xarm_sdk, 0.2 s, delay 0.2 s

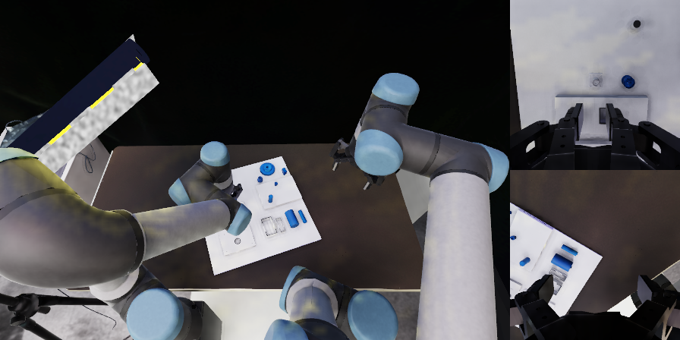R 329 -238 309, -1 3 -100, -65 -76 -1, 85. L 383 130 59, 1 0 -100, 32 -95 0, 25. Camera -87 9 934, 57 2 -82, 1 -100 -1
right.set_servo_cartesian([329.3, -237.9, 308.9, -179.4, 1.6, -40.4])
right.set_gripper_position(849)
left.set_servo_cartesian([382.5, 130.0, 58.8, 179.8, -0.5, 18.9])
left.set_gripper_position(245)

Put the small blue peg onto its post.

right.set_servo_cartesian([329.2, -237.9, 308.8, -179.4, 1.6, -40.4])
left.set_servo_cartesian([419.5, 98.9, 54.2, 180.0, -0.3, 18.9])
left.set_gripper_position(246)
